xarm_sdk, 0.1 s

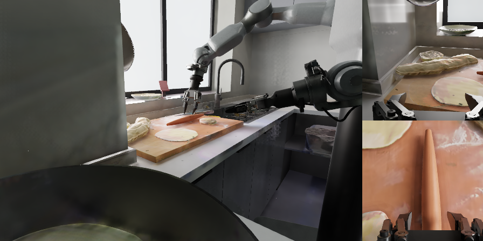R 658 -141 74, 11 32 -94, 94 -35 -1, 55. L 413 218 157, 95 -12 -28, -13 -99 -1, 89. Camera 361 830 253, 32 -92 -22, -94 -33 0
right.set_servo_cartesian([657.8, -140.9, 74.3, -179.7, -19.7, 69.7])
right.set_gripper_position(524)
left.set_servo_cartesian([413.0, 218.2, 157.4, -178.4, -74.0, -9.0])
left.set_gripper_position(850)

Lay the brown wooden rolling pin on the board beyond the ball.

right.set_servo_cartesian([647.3, -158.7, 117.1, -179.9, -19.8, 69.5])
right.set_gripper_position(532)
